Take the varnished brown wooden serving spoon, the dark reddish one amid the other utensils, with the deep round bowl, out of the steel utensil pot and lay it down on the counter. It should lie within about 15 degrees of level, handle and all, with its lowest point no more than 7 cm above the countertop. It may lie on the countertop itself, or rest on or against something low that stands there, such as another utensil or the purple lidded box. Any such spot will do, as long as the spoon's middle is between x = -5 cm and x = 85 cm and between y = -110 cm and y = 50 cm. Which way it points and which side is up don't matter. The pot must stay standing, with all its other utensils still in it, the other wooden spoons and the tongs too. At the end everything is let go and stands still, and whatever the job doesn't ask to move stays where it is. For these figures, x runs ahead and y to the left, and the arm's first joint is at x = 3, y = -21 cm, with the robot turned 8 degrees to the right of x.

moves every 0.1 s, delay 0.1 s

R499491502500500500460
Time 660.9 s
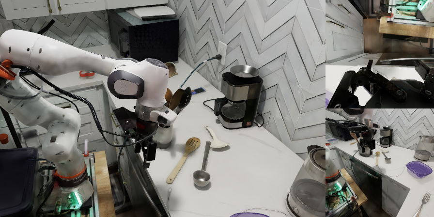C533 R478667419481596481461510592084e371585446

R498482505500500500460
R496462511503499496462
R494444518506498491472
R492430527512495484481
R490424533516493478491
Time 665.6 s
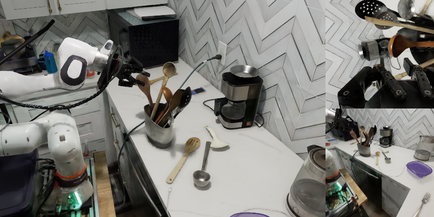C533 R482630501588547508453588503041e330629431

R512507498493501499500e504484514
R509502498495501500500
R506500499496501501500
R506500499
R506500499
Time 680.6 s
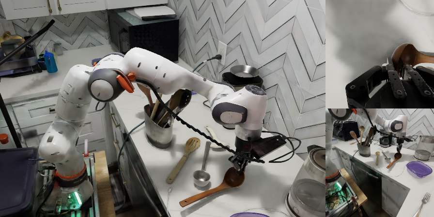C533 R572696434499600491417495444012e455599450

R508512500
R507508500
R507506500
R506506500
R506506500
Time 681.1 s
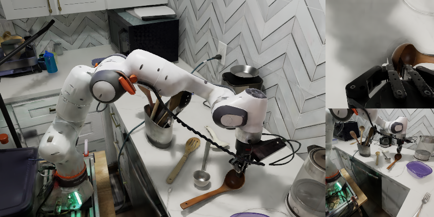C533 R572698434500600491417495444012e457600450

R505506500
R504506500
R502504499
R501501499
hold
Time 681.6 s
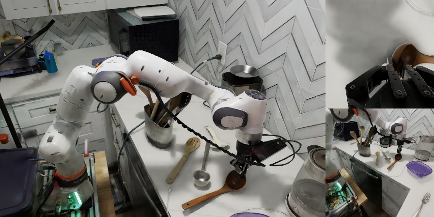C533 R574699434501600491418496444012e457601450

hold
R501500499499500500539
R500500499499500500539
R500499499499500500537
R500498500499500500528
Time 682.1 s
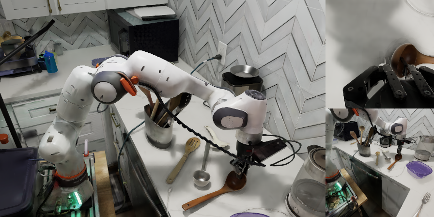C533 R574700434501600491418495443031e457601450

R500489501500501500519
R500481501500501500510
R498467501
R494454502
R485440502
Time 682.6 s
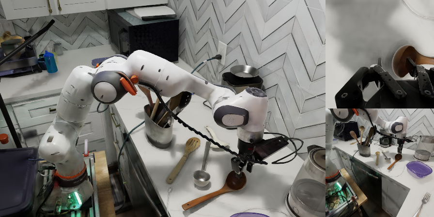C533 R575696434503599490418496443050e457600450

R479430503
R472426504
R467426504
R467437504
R468449503
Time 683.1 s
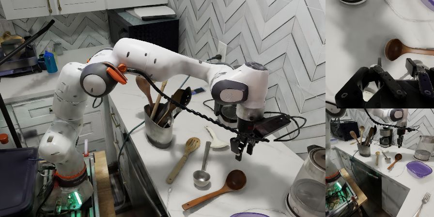C533 R571672434503599490417497444050e450594450

R475469502
R481484501
R486495501
R487499501500499503500
R488499501
